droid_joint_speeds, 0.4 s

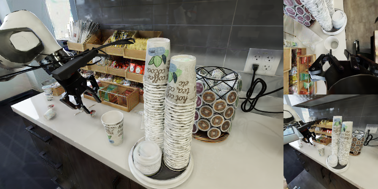R joints -2 -23 -2 -146 -33 138 -71, 475 -96 186, 27 -37 -89, -96 -2 -28, 55. Camera 187 -541 495, 70 53 -48, 58 -81 -4

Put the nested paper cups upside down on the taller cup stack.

[-0.18, 0.33, 0.72, -0.17, -1.38, -0.38, 0.97, 0.00]
